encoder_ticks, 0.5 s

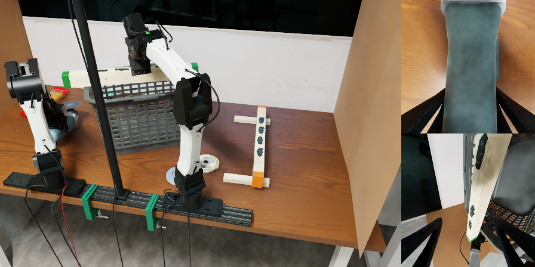R joints 47 84 101 -51 14 99, 310 16 399, 74 42 -53, -46 -26 -85, 86. L joints 32 93 50 -31 11 24, 290 397 52, 35 0 -94, 12 -99 4, 56. Camera -777 -413 853, 81 14 -56, 18 -98 1
2581,3003,3198,1470,2210,3179,86,2408,3105,2615,1696,2174,2316,56

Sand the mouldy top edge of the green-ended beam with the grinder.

2505,2950,3154,1579,2050,2969,86,2420,3016,3062,1366,2238,2414,16
